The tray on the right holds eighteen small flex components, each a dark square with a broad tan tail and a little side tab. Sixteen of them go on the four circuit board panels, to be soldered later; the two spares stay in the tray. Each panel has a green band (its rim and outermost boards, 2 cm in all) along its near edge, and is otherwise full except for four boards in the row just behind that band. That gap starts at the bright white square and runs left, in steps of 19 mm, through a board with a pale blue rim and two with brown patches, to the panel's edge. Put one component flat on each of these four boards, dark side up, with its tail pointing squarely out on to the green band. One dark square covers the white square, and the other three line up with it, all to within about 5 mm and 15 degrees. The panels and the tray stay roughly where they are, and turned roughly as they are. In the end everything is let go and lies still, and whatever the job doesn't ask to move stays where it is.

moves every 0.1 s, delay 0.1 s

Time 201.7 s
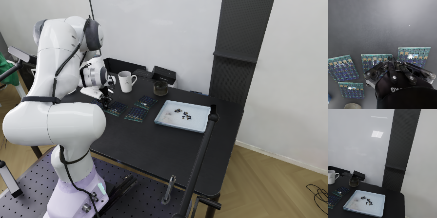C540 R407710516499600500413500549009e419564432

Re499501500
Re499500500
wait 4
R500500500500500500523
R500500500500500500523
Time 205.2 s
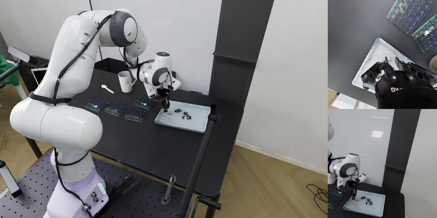C540 R502700497502600501478499598032e453556424

R560516490498520503500
R546518494498516503500
R526516498499511502500
R512513501499507502500
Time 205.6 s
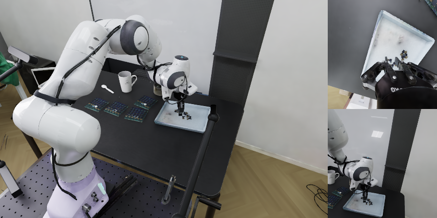C540 R522703492502600501496499600032e461563423

R502509501499505502500
R499506500499504502500
R498504499499504502500
R498504498499503502500
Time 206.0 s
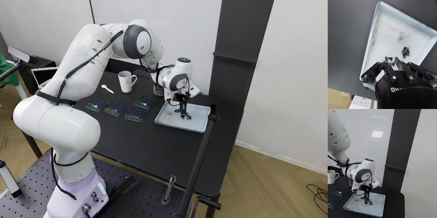C540 R524706493502600501498499600032e463566424

R498503498499503502500
R498502498499503502500
R498502498499503502500
R498501498499503502500
R498502498499503502500
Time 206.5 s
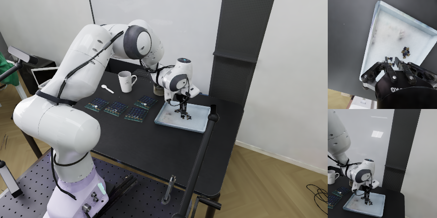C540 R524706493502600501499499600032e463566424

R498501498499502502500
R499501498
hold
hold
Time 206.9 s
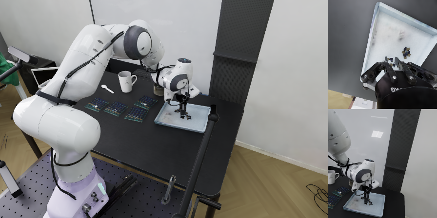C540 R524706492501600500501500600032e463567424

hold
hold
hold
hold
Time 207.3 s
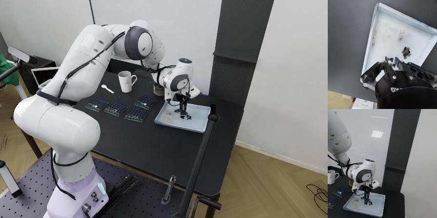C540 R524706492500600501501499600032e464567424

hold
hold
hold
R500504500e500503501
R500512500499501500500e502510503
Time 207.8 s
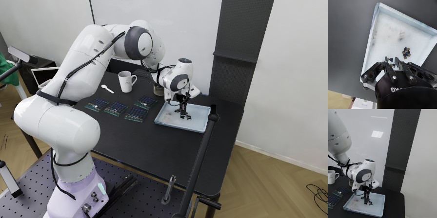C540 R524706492500600500501500600032e464567424

R500517500e502513504
R501515501e502512504
R501510502
R502504502
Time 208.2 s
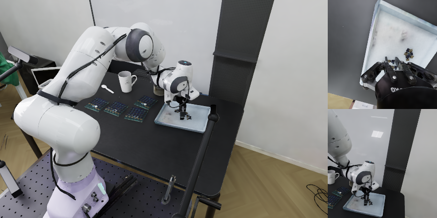C540 R523710492500600499501501600031e464569425

R502501503
R501501502
R501501501
hold
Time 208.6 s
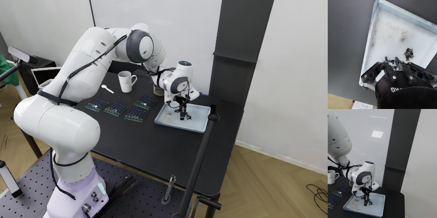C540 R524710492500600499501501600031e464570425

R501501501501501500468
R501501501501501500468
R500501500501500500471
R500501500501500500477
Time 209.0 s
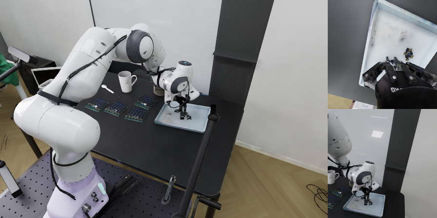C540 R524710492500600499502501600023e464570425

R500501500501500500476
R500501500500500500476
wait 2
R500498500
R500494500
R500487500
R499480500
R492473501500501500490
R484467502
R463468503500503500490
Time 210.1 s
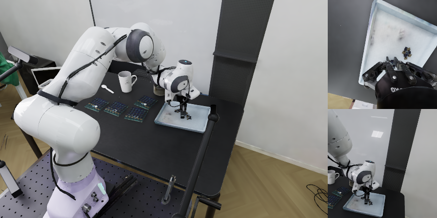C540 R524708494500600500502499600023e464569425

R444471503499505501490
R423477505498507501490
R411482507499508500490
R406485508499509499490
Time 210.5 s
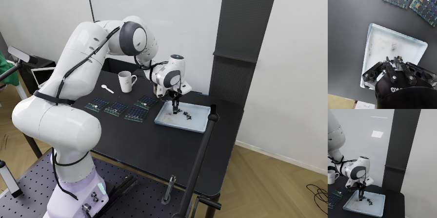C540 R510703498499600500506500600023e457563425

R406487507500510499490
R409487506500510499490
R413487505500511499490
R416487505500511498490
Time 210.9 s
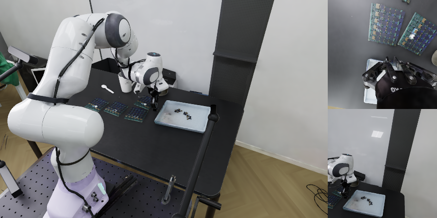C540 R481703505498600500515501599023e443559428

R418487506500511498490
R418487507500511498490
R418487508501511498490
R418488509501510498490
